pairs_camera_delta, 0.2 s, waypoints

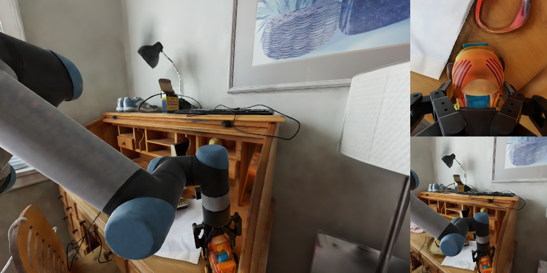R 40 323 379, 7 97 21, 97 -12 21, 67. Camera 436, 1 -98 -19

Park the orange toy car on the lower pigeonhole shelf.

position x=-6 y=-12 z=+0 rotation rx=+0.0 ry=+7.4 rz=+1.5 grip=-17
